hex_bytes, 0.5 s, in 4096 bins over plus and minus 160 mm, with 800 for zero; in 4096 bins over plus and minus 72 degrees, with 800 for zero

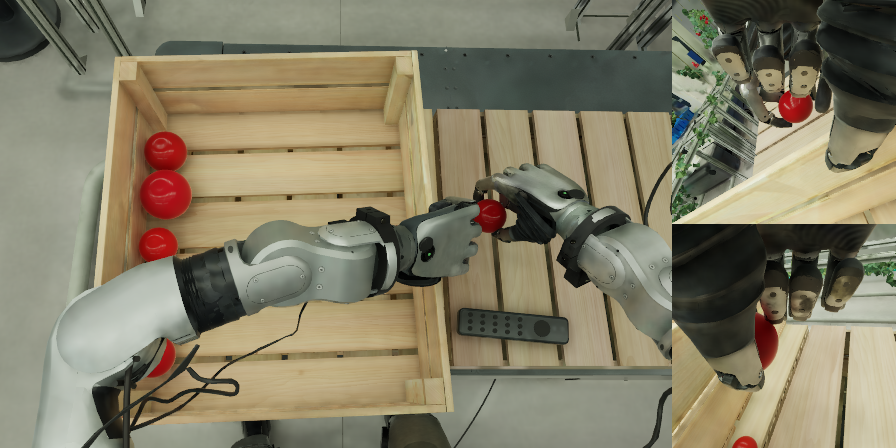R 199 574 188, -25 96 -11, 34 -1 -94, 33, tips -7 -81 135, -10 -130 139, 3 -89 86, 15 -87 85, 32 -94 83. L 114 542 154, -2 91 42, 100 3 0, 41, tips -2 75 135, -2 130 137, 9 87 86, 22 90 85, 38 96 78. Camera 986, 3 95 30, 100 -3 0

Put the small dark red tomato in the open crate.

800800800800800800BA28008008008008008008008008008008008008008008008197F27D5800800800858800800800800800800800800800800800800800800800
